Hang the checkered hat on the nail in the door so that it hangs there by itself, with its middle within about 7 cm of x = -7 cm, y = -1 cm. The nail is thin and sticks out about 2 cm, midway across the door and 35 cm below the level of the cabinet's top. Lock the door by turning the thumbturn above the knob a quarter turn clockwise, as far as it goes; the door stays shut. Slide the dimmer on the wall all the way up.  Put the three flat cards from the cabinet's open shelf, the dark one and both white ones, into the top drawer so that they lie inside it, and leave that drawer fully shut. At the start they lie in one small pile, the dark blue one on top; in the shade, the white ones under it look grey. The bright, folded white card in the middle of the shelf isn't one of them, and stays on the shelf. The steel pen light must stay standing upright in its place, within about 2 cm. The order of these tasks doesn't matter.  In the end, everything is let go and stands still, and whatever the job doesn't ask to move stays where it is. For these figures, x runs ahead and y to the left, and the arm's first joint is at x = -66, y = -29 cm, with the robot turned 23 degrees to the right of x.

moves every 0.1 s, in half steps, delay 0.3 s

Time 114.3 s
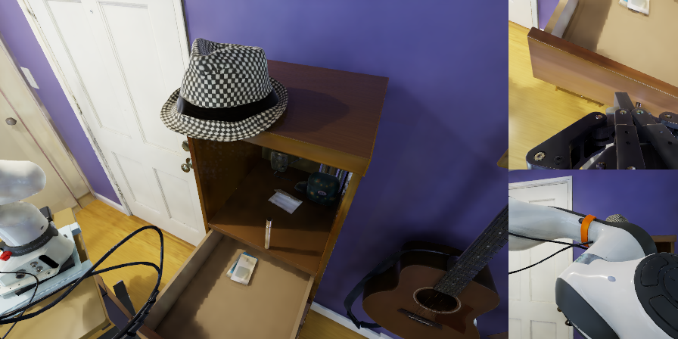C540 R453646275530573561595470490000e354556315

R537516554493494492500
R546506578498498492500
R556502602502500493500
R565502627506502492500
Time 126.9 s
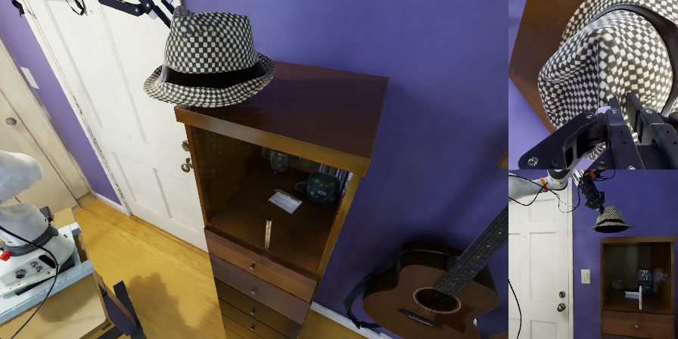C540 R468515365560580508421560487014e329530369

R501496496
R501496498
hold
hold
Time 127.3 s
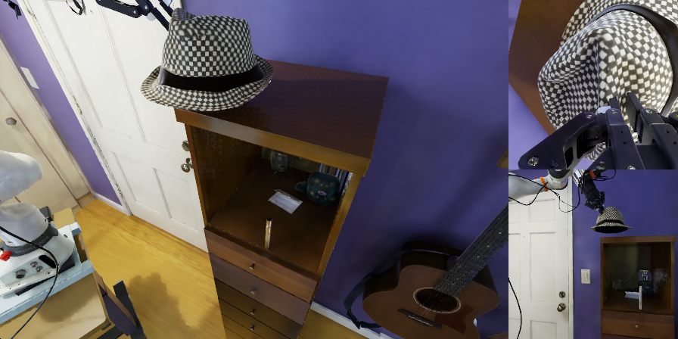C540 R468515364558581508420559489014e330530368

hold
hold
hold
hold
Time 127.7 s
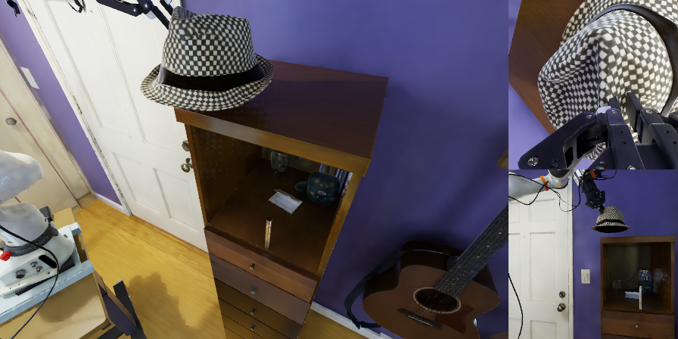C540 R468515364558581509420559489014e331530368

R497498509496504499490
R493494517494508500490
R481484541485518498490
R470474559477528499490
R458464582470538497490
R450456592465542496490
R452456590467542495490
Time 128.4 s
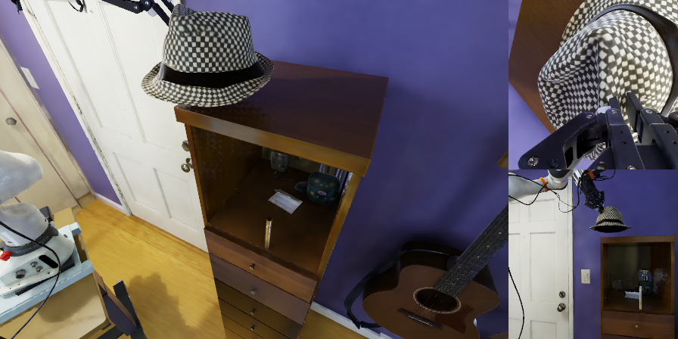C540 R467514368558581503419558492014e331530370

R460456581469540495490
R469460572473538493490
R482462566477534494490
R486474571484532490490
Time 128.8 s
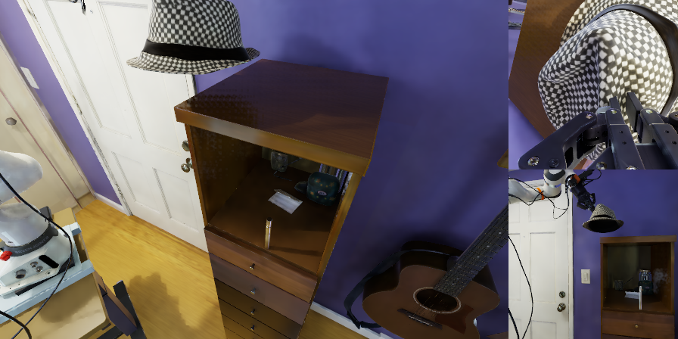C540 R457508385556579473418558500014e333531375

R488484579490530488490
R478510594495530485490
R467530612498530480490
R451556621500528473490
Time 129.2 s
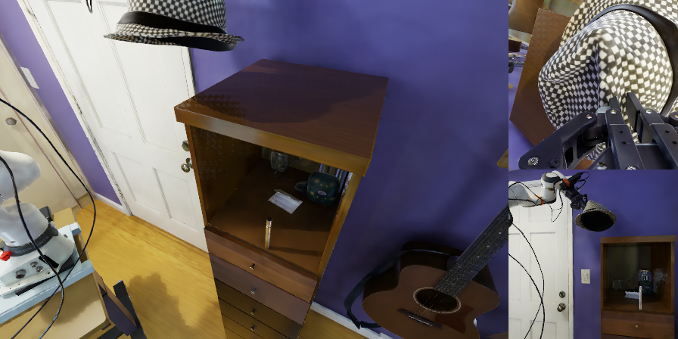C540 R451504393552573455421561507014e340532377

R436570619500528465490
R422590609501526460490
R415608599499524456490
R411628579502524451490
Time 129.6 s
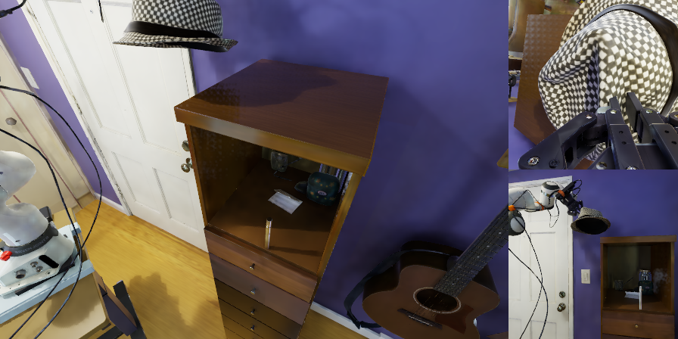C540 R446512410550571451428566521014e340533381

R412646562503524447490
R412662547508522443490
R412670541512520442490
R413674537516514441490
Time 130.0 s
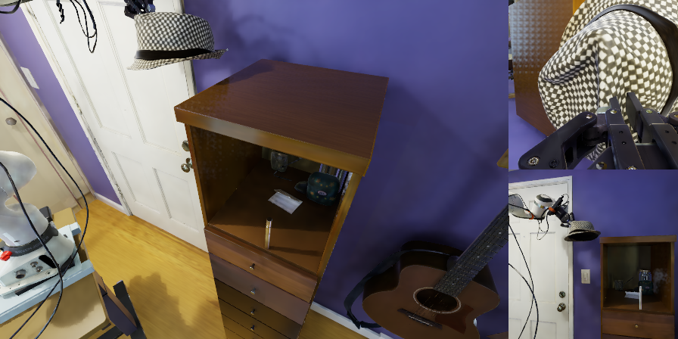C540 R433532433560565453445576535014e319532382

R415672536520510440490
R419670535522506441490
R419666537523502443490
R420662539523500445490
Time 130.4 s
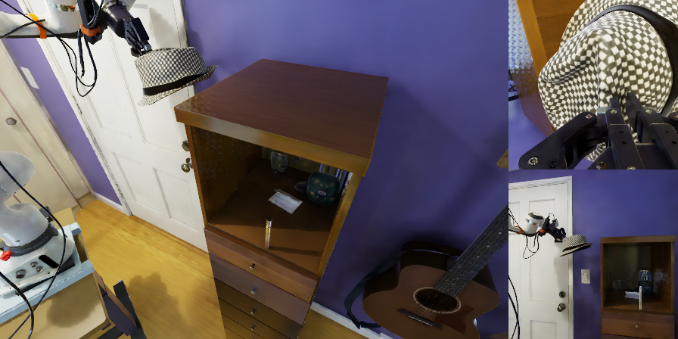C540 R423555443569555454466582546014e301534383

R418654541524498447490
R416650546524494447490
R417644550526492446490
R414642555526490448490
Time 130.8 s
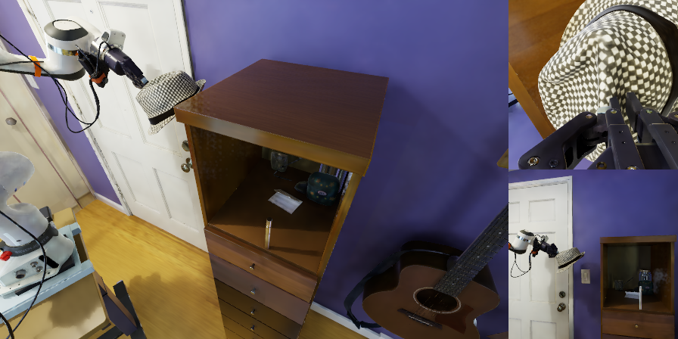C540 R408585455581543461488578561014e284541385

R411640558528490448490
R404636564529486450490
R398632570531484451490
R391622576532480453490
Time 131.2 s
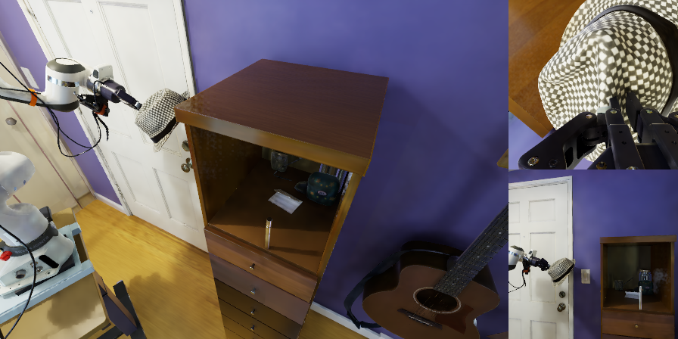C540 R392609466590531471501568574014e271551389

R384614581532476455490
R374598590531470457490
R367584598532466461490
R353566602531460466490
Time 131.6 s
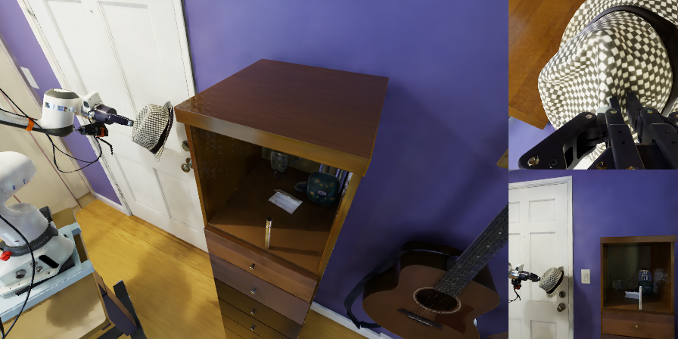C540 R372631478597519484504552585014e258566392

R343554603531454470490
R333544604530450474490
R328540604530448476490
R330536603531448478490
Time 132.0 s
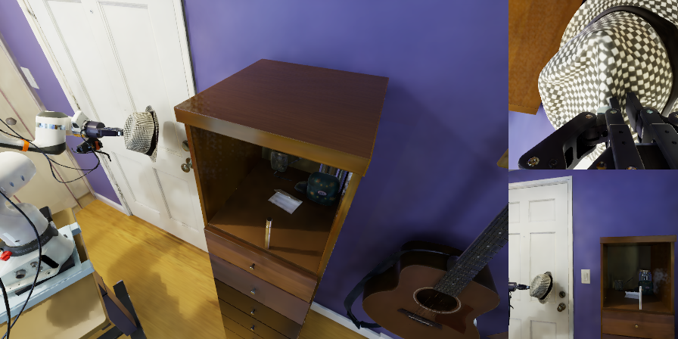C540 R351644490600510501495538592014e249581390

R334536602529448479490
R359530592525454480490
R378526582523460480490
R420514561518472482490e492574494
